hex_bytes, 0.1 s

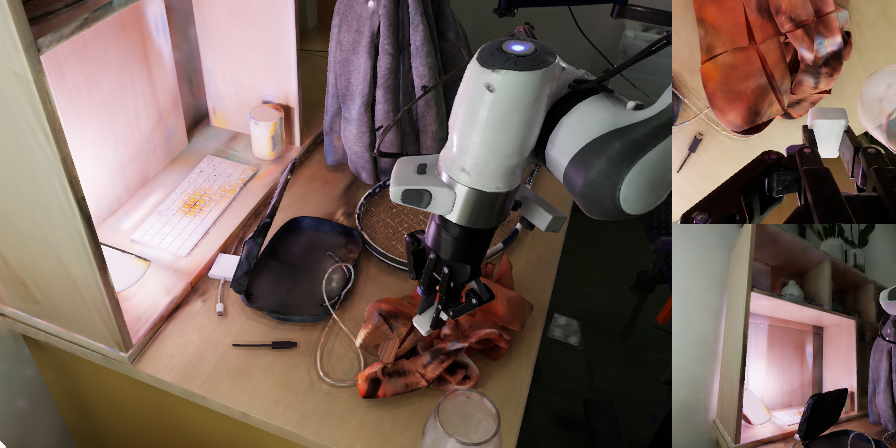R 122 590 526, -14 99 -5, 55 4 -83, 22. Camera 761, 0 65 76, 100 0 0

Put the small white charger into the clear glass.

7CB8988037EC83978FFFF
